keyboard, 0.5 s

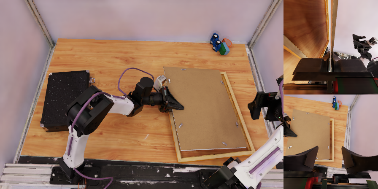R 419 688 371, -8 50 86, 100 -1 9, 89. L 154 840 440, 96 25 9, 25 -97 2, 6. Camera 950, -1 86 52, 100 2 0

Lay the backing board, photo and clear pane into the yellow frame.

L> x6
